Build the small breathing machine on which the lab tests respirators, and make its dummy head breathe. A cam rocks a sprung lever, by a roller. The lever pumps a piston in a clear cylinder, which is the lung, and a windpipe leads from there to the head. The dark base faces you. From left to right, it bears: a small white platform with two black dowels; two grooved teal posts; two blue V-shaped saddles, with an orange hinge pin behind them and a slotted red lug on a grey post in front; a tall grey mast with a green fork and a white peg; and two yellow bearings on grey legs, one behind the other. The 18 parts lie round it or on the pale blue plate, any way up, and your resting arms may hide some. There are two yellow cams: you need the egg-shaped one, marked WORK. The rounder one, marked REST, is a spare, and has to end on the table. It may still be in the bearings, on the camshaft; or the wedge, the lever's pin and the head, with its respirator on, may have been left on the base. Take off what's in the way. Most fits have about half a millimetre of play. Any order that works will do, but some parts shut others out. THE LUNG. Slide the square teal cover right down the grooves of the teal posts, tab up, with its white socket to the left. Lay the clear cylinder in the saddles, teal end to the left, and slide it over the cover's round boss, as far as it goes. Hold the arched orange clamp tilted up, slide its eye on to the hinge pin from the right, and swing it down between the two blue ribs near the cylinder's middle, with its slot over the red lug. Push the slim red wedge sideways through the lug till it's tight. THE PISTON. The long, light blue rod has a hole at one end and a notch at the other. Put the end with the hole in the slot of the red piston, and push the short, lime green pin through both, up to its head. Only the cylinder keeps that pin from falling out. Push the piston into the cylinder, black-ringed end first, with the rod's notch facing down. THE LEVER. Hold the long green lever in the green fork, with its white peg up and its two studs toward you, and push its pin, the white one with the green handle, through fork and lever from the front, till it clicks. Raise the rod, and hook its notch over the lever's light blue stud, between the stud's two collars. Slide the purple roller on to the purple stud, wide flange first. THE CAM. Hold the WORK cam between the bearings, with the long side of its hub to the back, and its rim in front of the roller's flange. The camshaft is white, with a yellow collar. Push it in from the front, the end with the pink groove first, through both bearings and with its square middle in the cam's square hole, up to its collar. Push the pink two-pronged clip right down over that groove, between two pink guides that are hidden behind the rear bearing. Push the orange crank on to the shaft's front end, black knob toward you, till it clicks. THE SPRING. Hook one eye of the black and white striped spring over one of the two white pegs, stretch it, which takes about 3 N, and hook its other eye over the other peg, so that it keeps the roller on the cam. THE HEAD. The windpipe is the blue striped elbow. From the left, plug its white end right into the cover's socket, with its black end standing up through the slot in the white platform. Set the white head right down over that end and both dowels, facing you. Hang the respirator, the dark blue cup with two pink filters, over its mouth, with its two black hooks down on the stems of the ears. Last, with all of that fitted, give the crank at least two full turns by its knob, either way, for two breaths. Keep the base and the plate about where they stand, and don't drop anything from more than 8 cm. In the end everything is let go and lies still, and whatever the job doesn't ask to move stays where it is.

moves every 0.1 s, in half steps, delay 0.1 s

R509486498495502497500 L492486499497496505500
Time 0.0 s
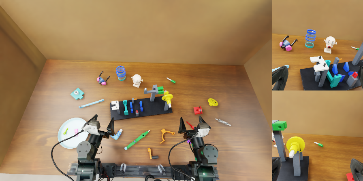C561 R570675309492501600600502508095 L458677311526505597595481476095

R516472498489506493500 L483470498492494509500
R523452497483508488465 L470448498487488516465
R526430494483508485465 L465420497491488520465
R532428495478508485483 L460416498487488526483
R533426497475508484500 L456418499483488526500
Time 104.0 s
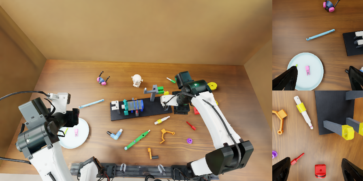C561 R556679325496599510500490599071 L426648308496578563600505500070

R539538505489496499500
R541538506490494497500
R550540509490496497500
R566550512489498496500
R573554511489496493500
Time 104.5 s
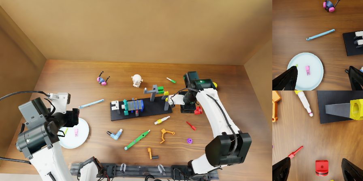C561 R568687328498600504502496600071 L426648308496578563600505500070

R571552510490494490500
R573548508490494487500
R576546509492494486500
R580546508493494485500
R579544506492494483500
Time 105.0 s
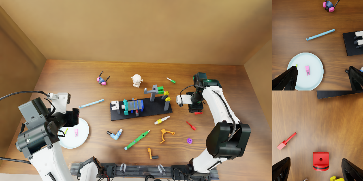C561 R583696332504600501502499600071 L426648308496578563600505500070

R554532501493494488500
R545528502494494487500
R542524505497494487500
R547526504496498488500
R543526499494498489500
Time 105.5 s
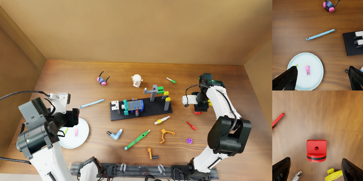C561 R592700335511599502501498600071 L426648308496578563600505500070

R529520498495498491500
R516520495495496494500
R508524494495498497500
R508528494
R508528494
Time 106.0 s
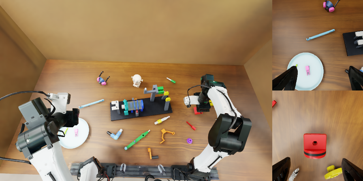C561 R597704336515599502501498600071 L426648308496578563600505500070

R508528491
R507526492
R507524492
R504518492
R504514492
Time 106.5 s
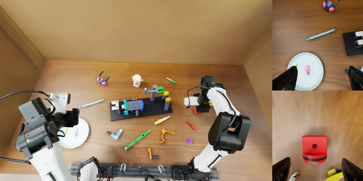C561 R598707336515599501501499600071 L426648308496578563600505500070

R502510493
R502510493
R502510493
R502510493
R503508495
R502506496
hold
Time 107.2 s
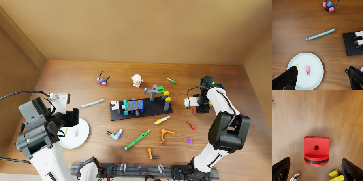C561 R598708335515599500501500600071 L426648308496578563600505500070

hold
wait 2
R500524500499500498500
R503542500496502498500
R501542494494502499500
R503536495
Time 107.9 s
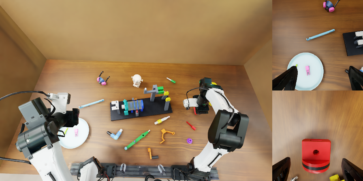C561 R598713335516599499501501600071 L426648308496578563600505500070

R506528498
R507520499
R508520494
R508516497
R508514497
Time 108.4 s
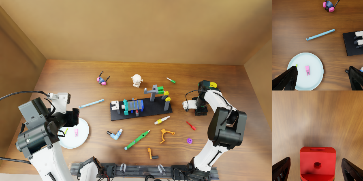C561 R600719334516599498502502600071 L426648308496578563600505500070

R504516499
R503516500
R502512499
R497504500
R494498505503498500500
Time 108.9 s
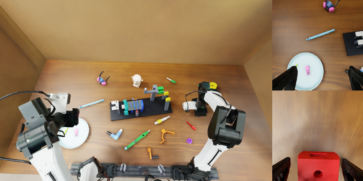C561 R600721334516599498501502600071 L426648308496578563600505500070

R493498508504498499491
R494498505503498500491
R494496502502498499495
R497494502
R497494502
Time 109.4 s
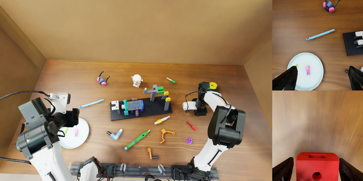C561 R601722334516599498501501600063 L426648308496578563600505500070

R495494504
R495494504501500502493
R495494504501500502493
R495494504
R495494504
R495494504
R497494505
R497494505503500500481
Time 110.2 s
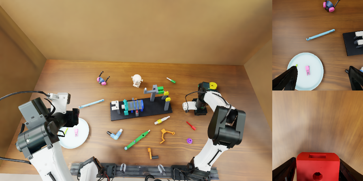C561 R601722334516599498501501600056 L426648308496578563600505500070

R498494507503500500481
R499494506502500499488
R501494504502500499488
R502494506502500499488
R502494506
R502494506
R501496502
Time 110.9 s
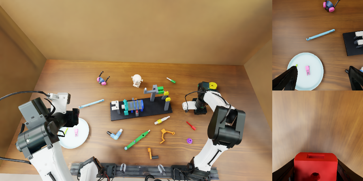C561 R600722335517599499501501600049 L426648308496578563600505500070

hold
hold
R502470509506500498490 L513490510504504499500
R504440518512500498490 L529482520508510497500
R506416526516500498490 L539472530511514494500
R492406532520500499490 L554464542516516488470
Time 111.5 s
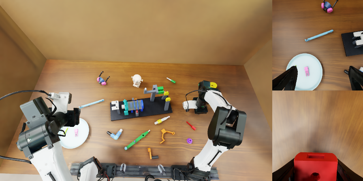C561 R600717336517599500501500600049 L428647309498577564600504498070

R478412527521500504490 L564458551519518479470
R472432520517502505490 L563464544517516479486
R464436516517500509490 L568478541512514473500
R457432514522500511490 L574492538509516470500
R452426513523500513490 L578502540507516467500
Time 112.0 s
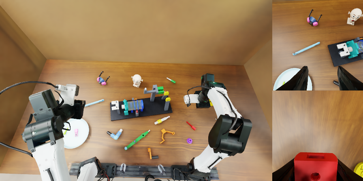C561 R597701340516598511500489599049 L438642318512570571599496487041

R440430504524498517490 L585508537504516463500
R431442496522496518490 L592510532500518462500
R434462488515494519490 L584508523500516464500
R430470486513492520490 L584500513501516466500
R429474490515492522490 L587496503504518466500
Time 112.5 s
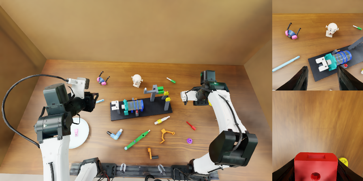C561 R586687341508596527498473596049 L453640326531560573595480476041

R424470494516490523490 L587490497505518468500
R421464497519488524490 L588492489502520468500
R419466498517488525490 L588496486500520467500
R419472495514488524490 L586504486497520467500
R418472496516486526490 L583508483494522467500
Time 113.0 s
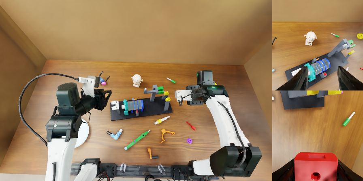C561 R570676341493591541493459591049 L470637327552546572585465461041

R417472495514484527490 L584508477492524468500
R419474495513484526490 L581506474492524471500
R421470497513484526490 L569502478492522473500
R422466498513484526490 L559496484491518476500
R420460499513482526490 L554494488490518477500
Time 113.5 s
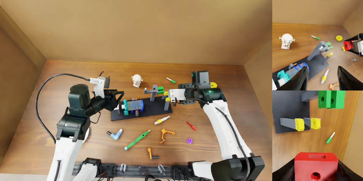C561 R555668341477583550489447584049 L483636326567536565573452451041

R442472500509486521490 L543502489489514483500
R441462503512486521490 L538514500490510490500
R437446507515486522490 L536520507492508493500
R424432507520482525490 L538526513492506496500
R437438507517484522490 L530530512492504499500
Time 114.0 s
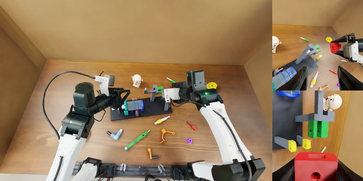C561 R544662342465578553487441579049 L489634327573532560566446448041

R433454505510482523490 L518526506493500501500
R421466509506480523490 L510520503
R417474512506480523490 L507518499
R417476507503478523490 L506516501
R417476502501476524490 L506516501
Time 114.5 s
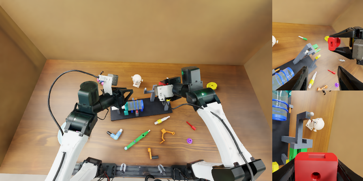C561 R529653342449567554486432572049 L492636328574533559566445448041

R416466500504476525490 L506516501
R415460496504474525490 L504512499
R414462492504474525490 L503508500
R417466492503476523490
R442482495498482517490
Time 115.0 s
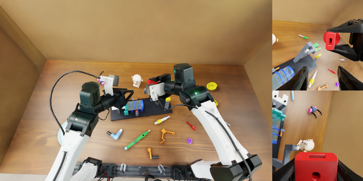C561 R514644341432556549485425564049 L492637328573534559566445449041

R451496490496484514490
R454504488496484514490
R452510484494482512490
R460518485492484509490
R467522488493488508490
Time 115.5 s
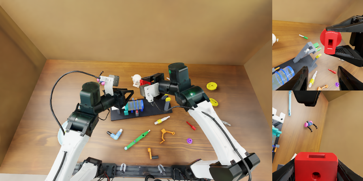C561 R506640337425550543484423562049 L493638328573534559566445449041

R470522491492490506490
R474526490491490505490
R477524490491490505490
R477522490492490506490
R477522490492490506490
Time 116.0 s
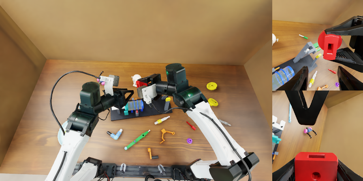C561 R503639336422547540484422560049 L493638328573534559566445449041

R480524491491492505490
R485526494492494503490
R490526497491496502490
R493526498493496501490
R493524498493496501490
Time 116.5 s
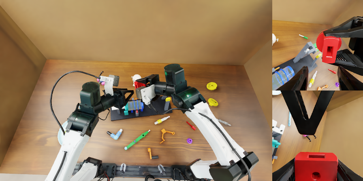C561 R501639335420546538484422560049 L493638328573534559566445450041

R493524498493496501490
R494520499493498501490
R494516502
R495512504
R497510502
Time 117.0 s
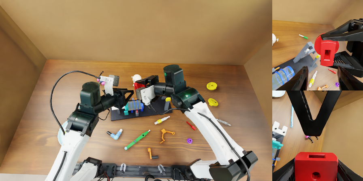C561 R500641334419547536483423562049 L493638328573534559566445450041

R498506501
hold
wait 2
L516504508500500497500
L534508517502502496500
L536506523500500497500
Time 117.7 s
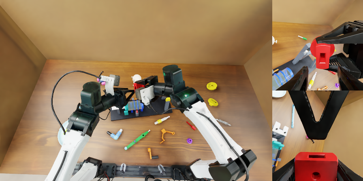C561 R500642334419547535483424563049 L495637328575532559565445447041

L528502526499496498500
L520488525503494498500
L516474523508494497500
L508480517506494498500
L503486513502494499500
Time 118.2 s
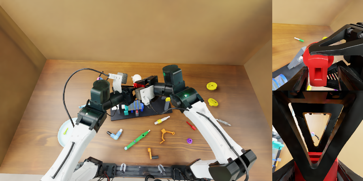C561 R500642334419547535483424563049 L501639332576531558564444446041

L500490510
L499494508500496500500
L499498508
L501504507
L499502506
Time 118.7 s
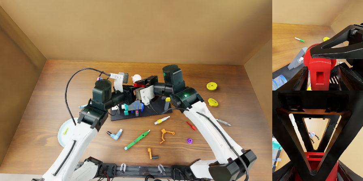C561 R500642334419547535483424563049 L502640333575531558564444447041

L498504504498496501492
L497502502498496501492
L498502504
L497502502
L497500502
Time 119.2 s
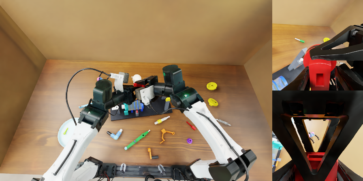C561 R500642334419547535483424563049 L502640334575531559564445447034

L497500502
L498500501497498500494
L498500501497500500494
hold
L500494500
